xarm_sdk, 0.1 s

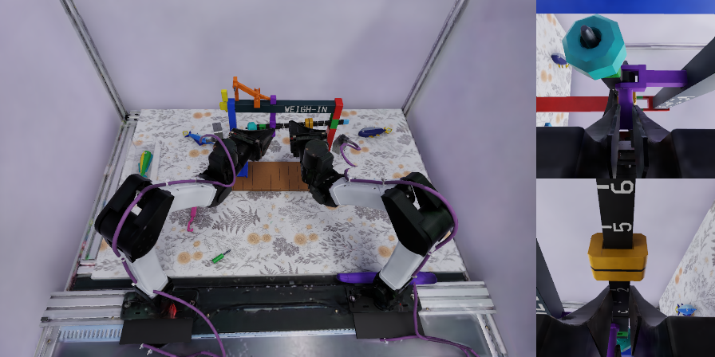R 444 -72 243, 100 -1 -1, -1 -10 -99, 16. L 414 4 247, 88 -48 1, 0 1 100, 12. Camera -199 42 899, 57 -4 -82, -3 -100 2
right.set_servo_cartesian([443.7, -71.6, 243.3, -90.5, -6.0, -90.7])
right.set_gripper_position(155)
left.set_servo_cartesian([413.6, 3.9, 247.3, 89.6, 0.2, 61.3])
left.set_gripper_position(121)

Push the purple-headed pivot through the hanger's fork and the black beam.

right.set_servo_cartesian([442.3, -69.1, 241.0, -90.7, -6.2, -90.5])
right.set_gripper_position(0)
left.set_servo_cartesian([413.7, 5.0, 247.4, 89.6, 0.2, 61.3])
left.set_gripper_position(248)
